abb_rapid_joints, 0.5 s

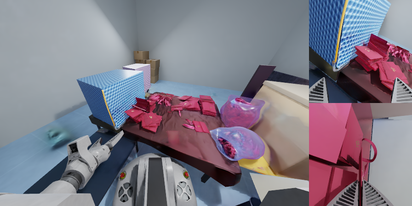R joints -155 10 37 -132 -14 -41 -29, -323 -747 188, -2 -96 -27, 0 -27 96, 4. L joints 142 -16 -10 -167 -18 32 -11, 204 253 234, 92 -2 -39, 12 -94 32, 119. Base. Camera -115 25 661, 85 -3 -53, -2 -100 2
T_ROB_R: MoveAbsJ [-154.7,9.9,37.2,-132.5,-13.9,-40.9,-28.6], vmax, fine, tool0;
T_ROB_R: g_MoveTo 4.3;
T_ROB_L: MoveAbsJ [141.6,-16.5,-9.6,-166.6,-18.0,31.7,-10.6], vmax, fine, tool0;
T_ROB_L: g_MoveTo 119.3;
Set_base [0.0,0.0,0.0];

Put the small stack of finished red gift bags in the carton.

T_ROB_R: MoveAbsJ [-154.6,9.8,37.0,-132.3,-13.6,-40.6,-28.8], vmax, fine, tool0;
T_ROB_R: g_MoveTo 0.0;
